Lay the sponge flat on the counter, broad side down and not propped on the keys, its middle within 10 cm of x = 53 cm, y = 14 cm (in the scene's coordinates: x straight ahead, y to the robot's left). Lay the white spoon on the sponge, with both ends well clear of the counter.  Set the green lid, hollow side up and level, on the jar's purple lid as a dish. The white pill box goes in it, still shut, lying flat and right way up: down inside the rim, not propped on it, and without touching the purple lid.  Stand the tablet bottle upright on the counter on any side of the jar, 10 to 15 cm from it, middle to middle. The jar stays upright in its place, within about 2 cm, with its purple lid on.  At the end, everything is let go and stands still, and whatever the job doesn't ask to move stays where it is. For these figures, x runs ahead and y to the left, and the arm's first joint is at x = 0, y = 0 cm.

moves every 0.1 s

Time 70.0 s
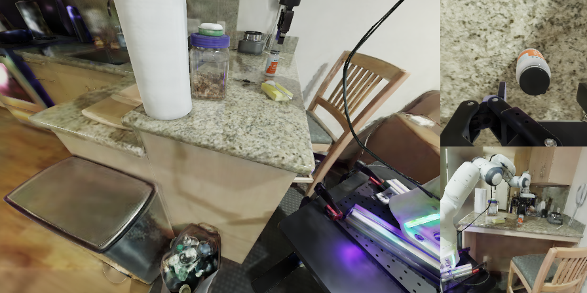C542 R564529451499600503487503401078e633454350

R496517512495493499500
R498510506496495498500
R500508503497497498500
R502508503497497498500
R503510502497498497500
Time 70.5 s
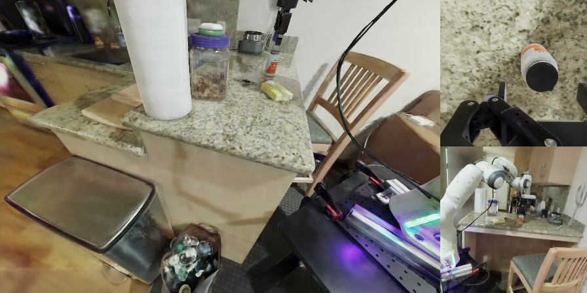C542 R563530453498600502490502401078e632457353

R503511502497498497500
R502510503498498498500
R500508503
R500505502
hold
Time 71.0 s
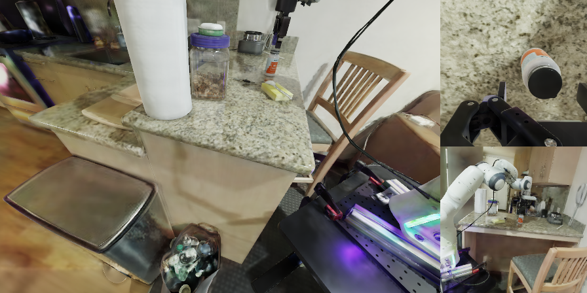C542 R563533454500600500492500400078e631459355

hold
R501497500
R501498499
hold
hold
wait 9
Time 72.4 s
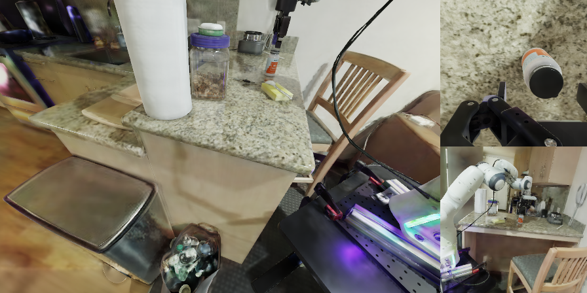C542 R563533454500600500492500400078e631459355

hold
hold
hold
hold
hold
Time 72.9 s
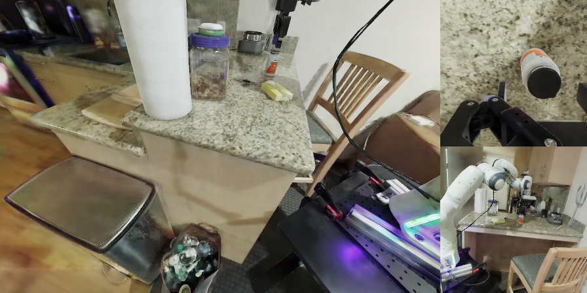C542 R564533453501600500493500400078e631459354

hold
hold
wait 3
R498507498
R498514495
R498522495
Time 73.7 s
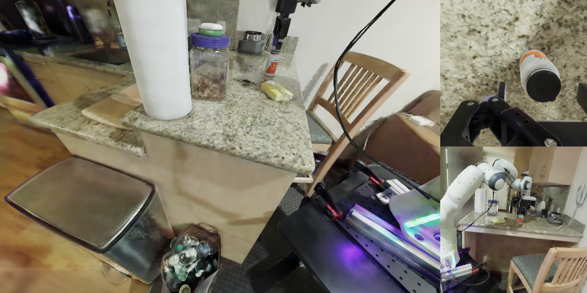C542 R564535453501600500493500400078e631458354

R499526496
R499527497
R500527499
R499521501
R499514502
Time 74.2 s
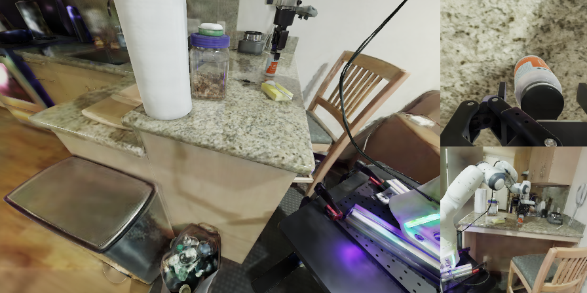C542 R564544451501600499494499400078e632459354

R498508504
R497504504
R497502505501502500460
R497502505501502500460
R497502505501502500460
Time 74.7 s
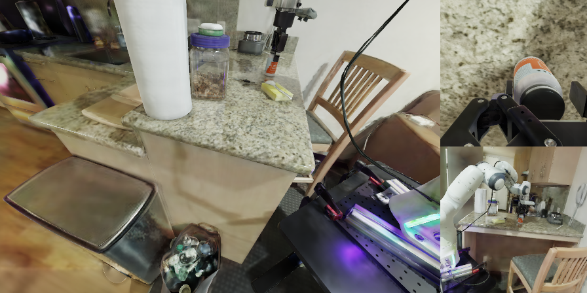C542 R564545451501600499494499400059e632458354

R497502505501502500460
R496489502501501500460
R495477500500501501460
R483465481500500501460
R471455461500500500460
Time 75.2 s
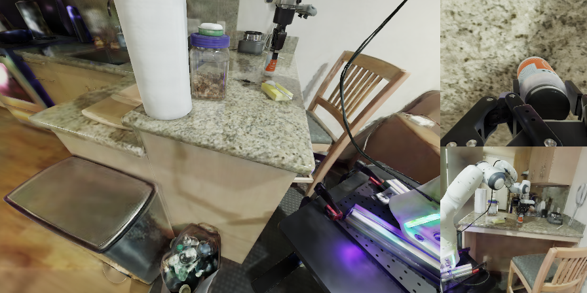C542 R562541451499600501493501400051e632457353

R460459438
R456467423
R457481415498500497490
R460491414498501497490
R462500417
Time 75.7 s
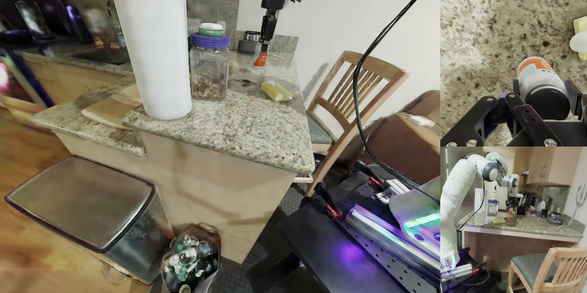C542 R544532428500600500493500400051e627449343

R461505421
R462512424
R462516426
R471521441
R480523456
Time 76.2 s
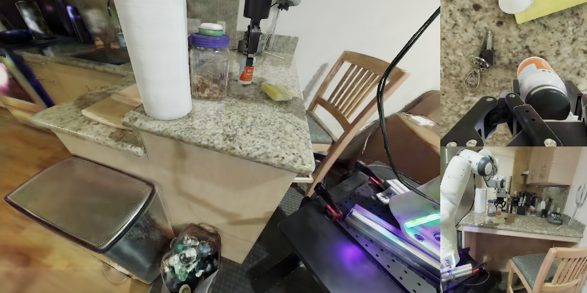C542 R526539399501600500493500400051e622443333

R491518475
R498512489
R501505497
R501502500
R500501500
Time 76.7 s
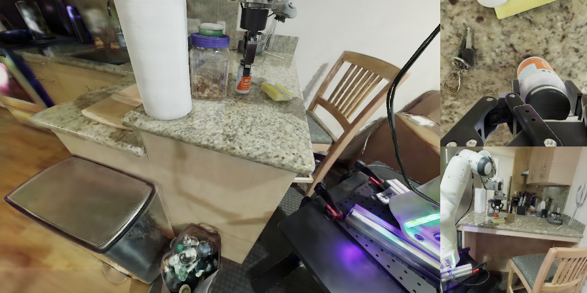C542 R525544395501600500492500400051e621443332

R499501499
hold
hold
R499499499
R499498499
R499498499
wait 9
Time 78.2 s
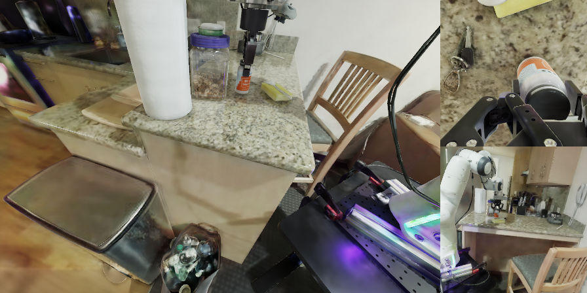C542 R525544395501600500492500400051e621443332

hold
R501500500500500500527
R501500500500500500527
R501500500500500500527
R501500500499500500520
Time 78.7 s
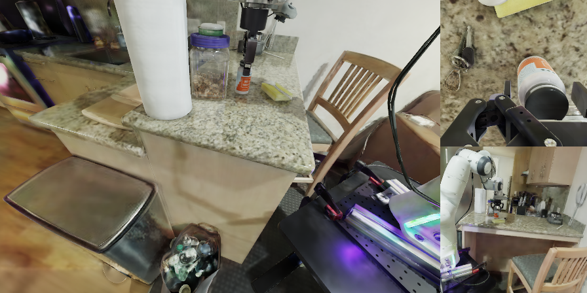C542 R525544395501600500492500400072e621443331

R501487500499500500510
R501473499
R507448501
R515428502
R520427503
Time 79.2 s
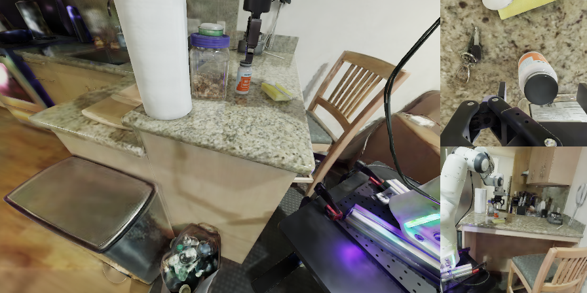C542 R526531396500600501490501401078e622440327

R523435504
R518460501499497499500
R511480499498497499500
R506494498497497500500
R504499498496497500500
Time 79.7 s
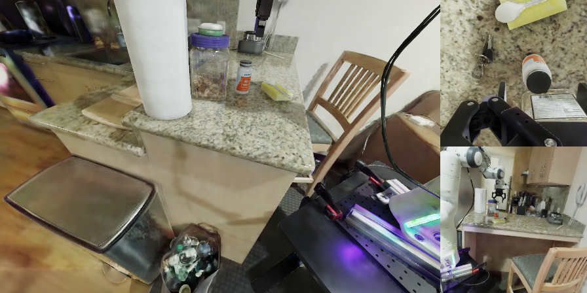C542 R530518396500600503490503401078e623437319

R504500499496497500500
R504500499497497500500
R502500500497498500500
hold
R498499500
